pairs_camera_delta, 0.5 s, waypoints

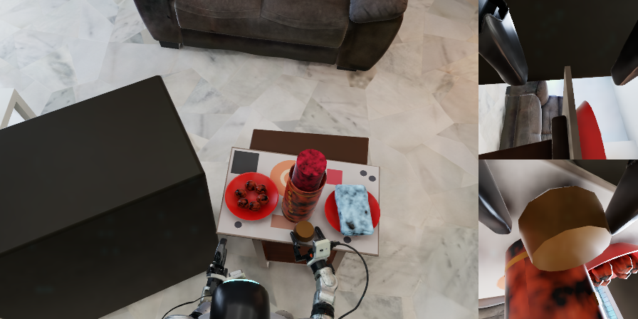R 204 230 1321, -30 -77 56, -95 16 -28, 78. L -51 279 1336, 19 -86 47, -1 -48 -88, 78. Camera 2057, -1 -48 -88

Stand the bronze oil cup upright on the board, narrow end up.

R: position x=-2 y=-2 z=+0 rotation rx=+0.5 ry=+0.2 rz=-0.7 | L: position x=+0 y=+0 z=+0
